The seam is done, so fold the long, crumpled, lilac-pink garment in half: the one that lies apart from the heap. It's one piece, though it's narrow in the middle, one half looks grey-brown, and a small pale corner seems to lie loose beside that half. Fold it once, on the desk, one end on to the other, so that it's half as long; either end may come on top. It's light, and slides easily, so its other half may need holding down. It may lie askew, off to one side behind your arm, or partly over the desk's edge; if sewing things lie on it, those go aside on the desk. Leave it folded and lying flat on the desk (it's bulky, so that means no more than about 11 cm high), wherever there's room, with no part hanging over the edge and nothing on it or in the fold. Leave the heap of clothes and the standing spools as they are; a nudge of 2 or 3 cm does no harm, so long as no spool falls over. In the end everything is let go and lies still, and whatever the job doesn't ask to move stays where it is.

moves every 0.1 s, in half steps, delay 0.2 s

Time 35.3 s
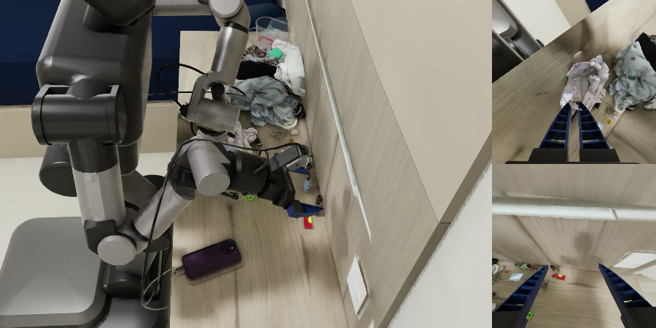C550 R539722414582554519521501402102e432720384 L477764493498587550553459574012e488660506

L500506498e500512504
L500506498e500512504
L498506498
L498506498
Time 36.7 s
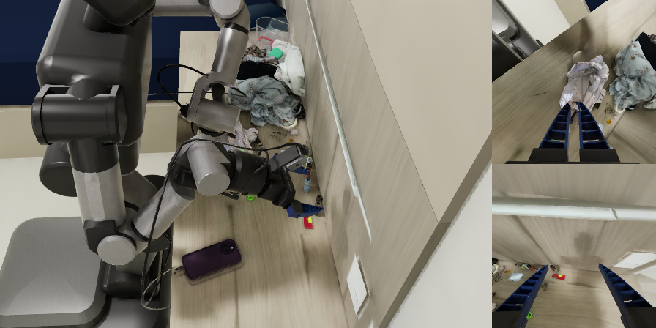C550 R539722414582554519521501402102e432720384 L478765493498587550553458574016e488661507

L500502498500500500505
hold
hold
hold
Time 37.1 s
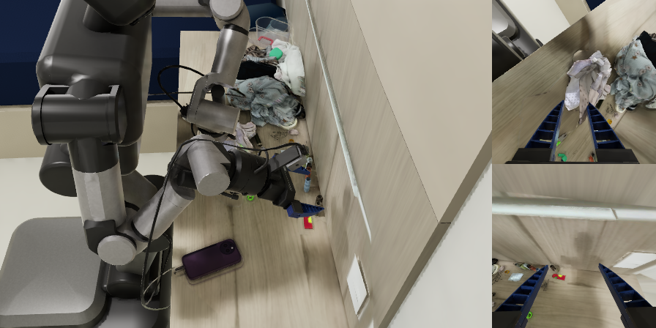C550 R539722414582554519521501402102e432720384 L478765493498587550553459574041e488661507

L499488494496500502500
L499478488491498505500
L504472482487496505500
L503480486492496503500
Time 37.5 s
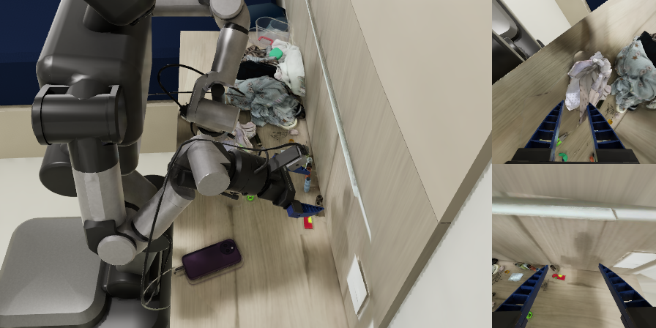C550 R539722414582554519521501402102e432720384 L477764493497587548554461575042e488661508

L505480488492494503500
L507476489489488505500
L509472487487486505500
L507478489490490503500
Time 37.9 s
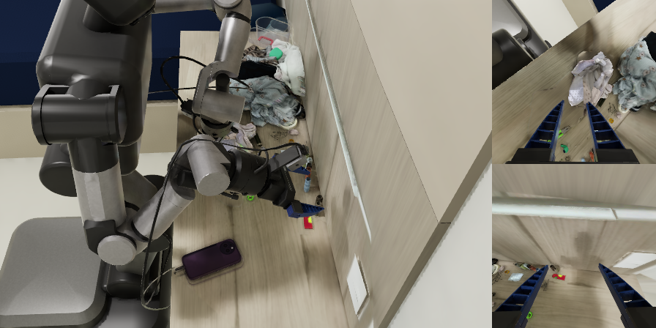C550 R539722414582554519521501402102e432720384 L477760490492590542552468579042e489657512

L511478493490484501500
L513476495490476503500
L515478495490478503500
L519484496490474501500
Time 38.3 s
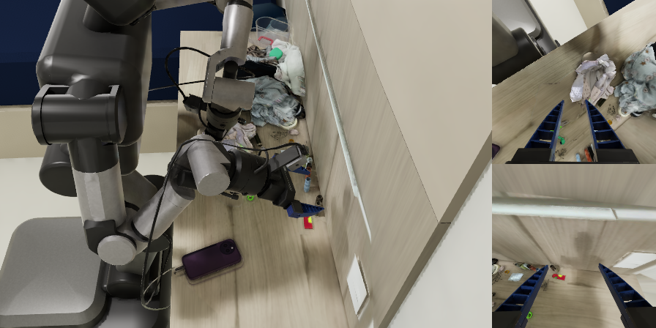C550 R539722414582554519521501402102e432720384 L479755489485593534543475587042e489654519

L520486498490466497500
L526492503493462493500
L526498503495464493500
L526500503497462492500
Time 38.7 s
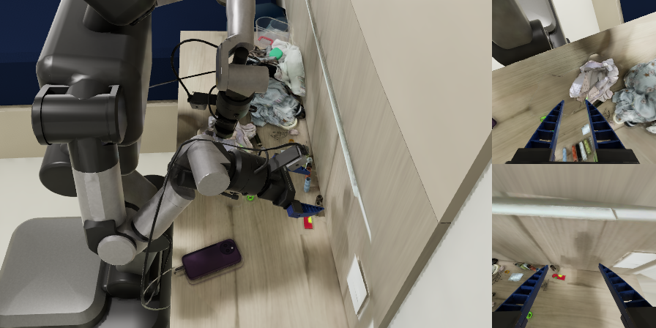C550 R539722414582554519521501402102e432720384 L482752488480595524524481595042e488652527

L526500503497462492500
L526500505495464491500
L526500505495462491500
L526500505497464492500
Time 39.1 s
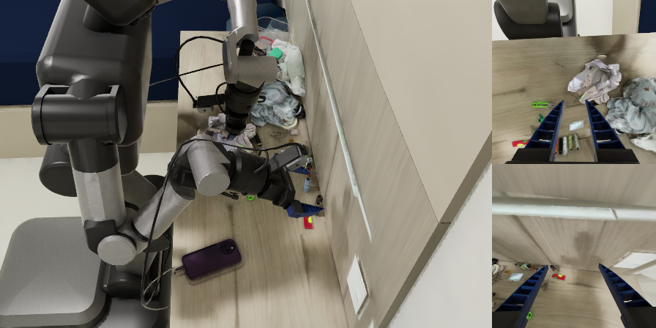C550 R539722414582554519521501402102e432720384 L487752489480597516496483598042e486651532

L525500507497464492500
L527500507497464492500e491512531
L523500506497466494500e491516531
L514500501496478496500
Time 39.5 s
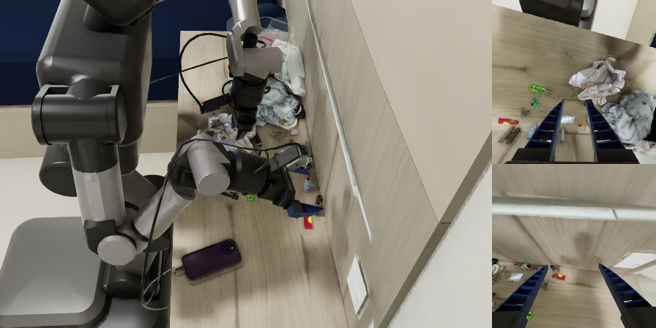C550 R539722414582554519521501402102e432720384 L492752489482598509472487595042e485650536

L516500502497480494500
L518500502497476494500
L518500504498478496500
L516500504498480496500
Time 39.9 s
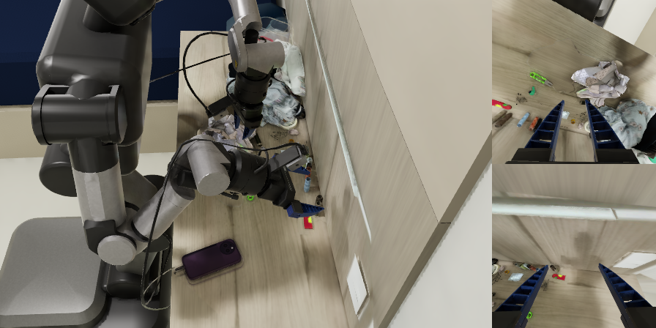C550 R539722414582554519521501402102e432720384 L496753490485599503452490587042e484652541

L516500504498480496500
L514500503498482496500
L512500503498484496500e494508515
L510500505498488496500e495510514
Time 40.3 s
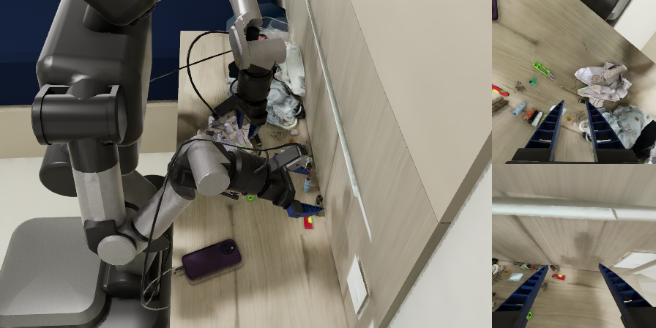C550 R539722414582554519521501402102e432720384 L499753490488599500439493579042e483652543

L508500501498490498500
L510498501498488498500
L512498501498486496500
L512498501498486496500
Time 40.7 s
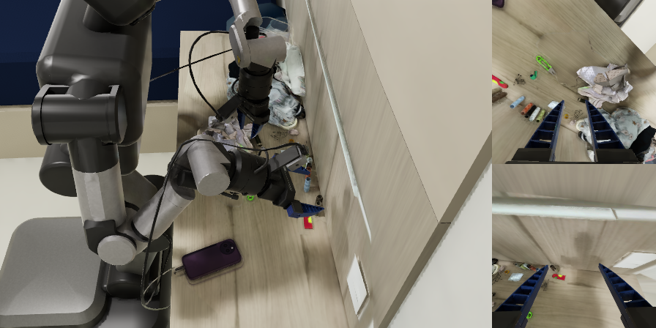C550 R539722414582554519521501402102e432720384 L501753491490599498432495573042e482653545

L510500501498486496500
L508500501498490496500
L506500503498490498500
L508500505498486498500
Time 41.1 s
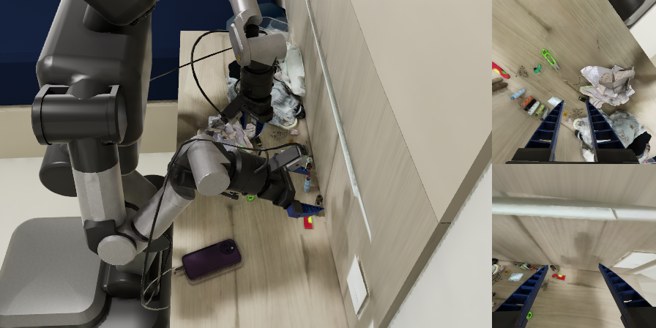C550 R539722414582554519521501402102e432720384 L503753491493600496425498566042e482653546

L512500505498486498500
L510500503500488498500
L506500503500492498500
hold
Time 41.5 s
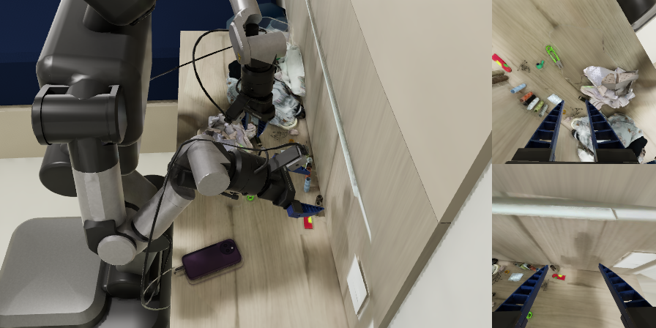C550 R539722414582554519521501402102e432720384 L504753491495600494420499560042e481653547

hold
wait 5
L491498507498496500493
L482498514496490502493
L476498518496488504500
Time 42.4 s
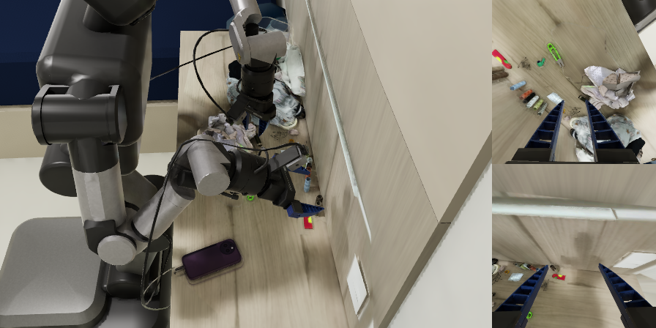C550 R539722414582554519521501402102e432720384 L505752492496600494418500557040e480653548

L478500514496490504500
L478498514496490504490
L476498516494488503490
L474498517494488503495
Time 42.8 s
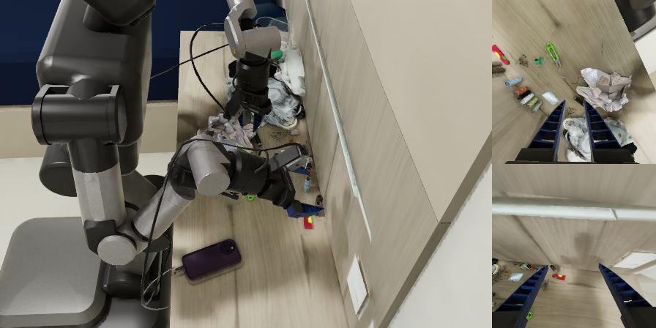C550 R539722414582554519521501402102e432720384 L501752495495599490414501551033e477652553

L474498517496488504500
L474498517496488504500
L483500510496492504500
L483500512496492504490
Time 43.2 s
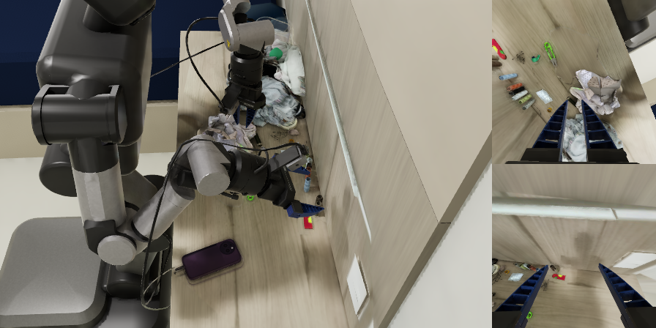C550 R539722414582554519521501402102e432720384 L497751497494599486410501544026e474651558

L478500514496488504490
L474500515494486503494
L472500515494488503500e469506531
L472500517496488504500
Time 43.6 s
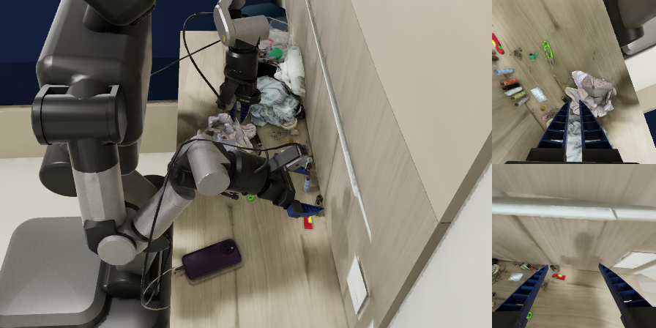C550 R539722414582554519521501402102e432720384 L492751500494598482407501536016e469650563

L475504509494488503500
L476510501494488501500
L472514501494486501500
L470514503494488503500
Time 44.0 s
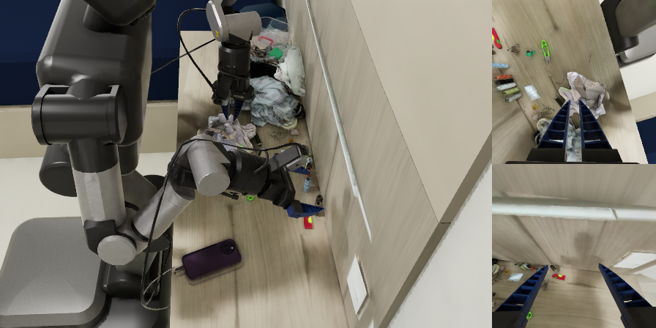C550 R539722414582554519521501402102e432720384 L487751503494597477404500527016e463651569

L472514503494488503500
L476518497496490502500
L478522496496490502500
L479522492496492502500
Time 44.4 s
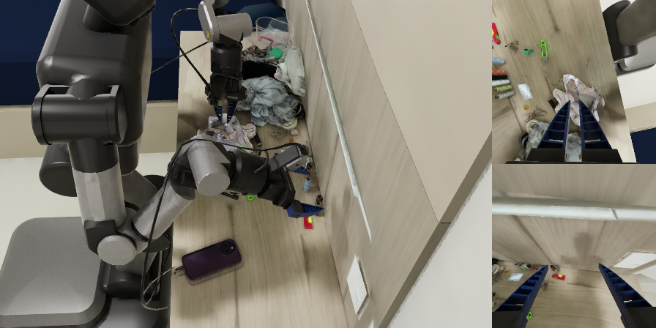C550 R539722414582554519521501402102e432720384 L482754503495596472402501518016e460652572

L483518494496494502500
L489520489
L495524485
L498526484
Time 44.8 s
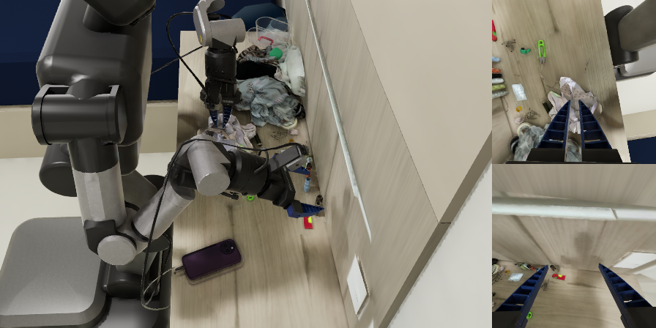C550 R539722414582554519521501402102e432720384 L479758501497595469401501513016e459654572

L499516490
L499518490e507526495
L501522486e509532493
L500526482
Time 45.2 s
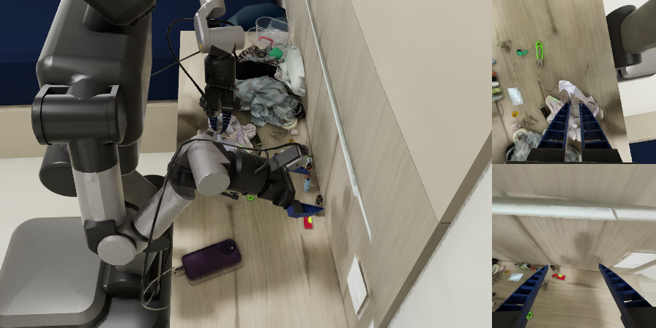C550 R539722414582554519521501402102e432720384 L479761499497595469401501513016e461658571

L501516488
L501516490
L503522488
L501520490
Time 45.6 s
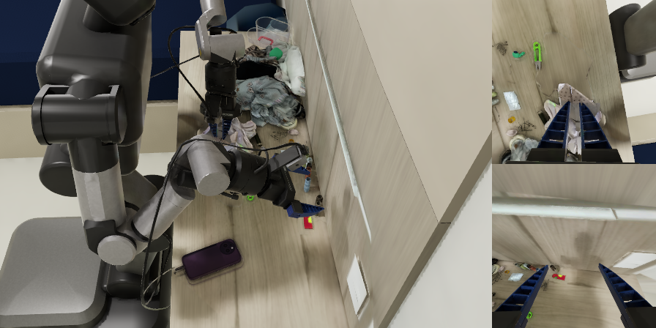C550 R539722414582554519521501402102e432720384 L479765496497595469401501513016e463662569

L501520492
L503526492
L501520494
L501520494
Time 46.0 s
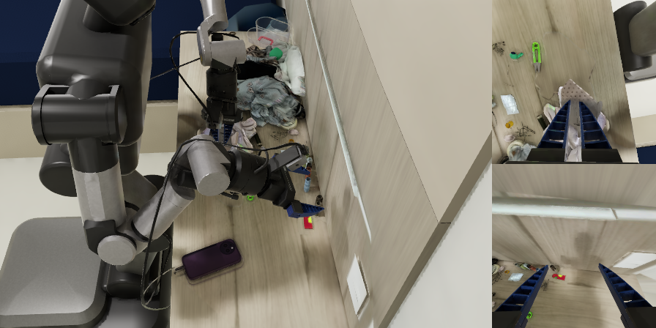C550 R539722414582554519521501402102e432720384 L480769494497595469401501513016e465665567

L503524490
L499518492
L500498500
L501480506
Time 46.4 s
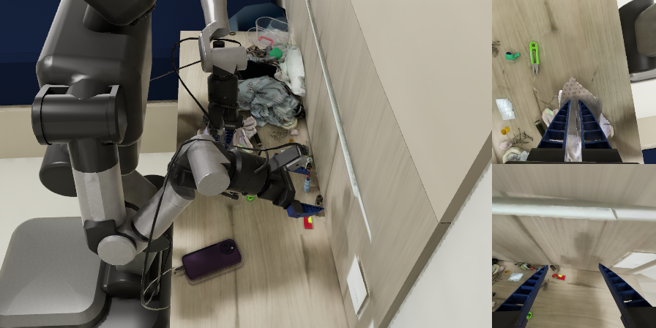C550 R539722414582554519521501402102e432720384 L481773492497595469401501513016e466668566

L503474508
L505474509
L505472509
L507472509
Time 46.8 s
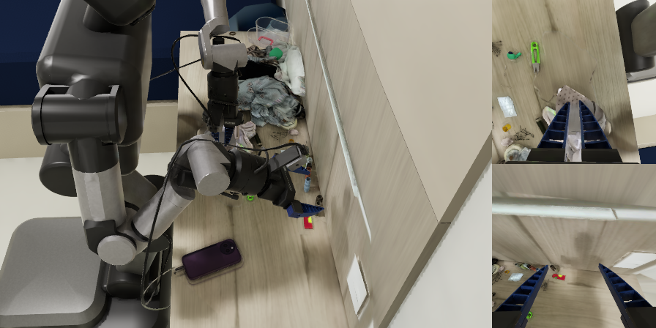C550 R539722414582554519521501402102e432720384 L481770494496595469401500513016e466666567

L509474509
L511474513e487490513
L512474515e485490512
L511476513
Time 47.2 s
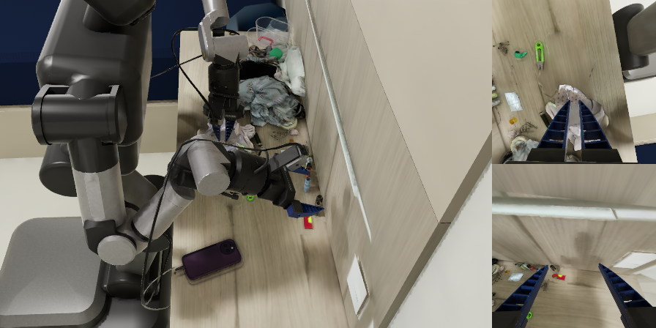C550 R539722414582554519521501402102e432720384 L482765496496595469401500513016e464662568

L505486509
L509486509
L511482513
L516478518502500500500
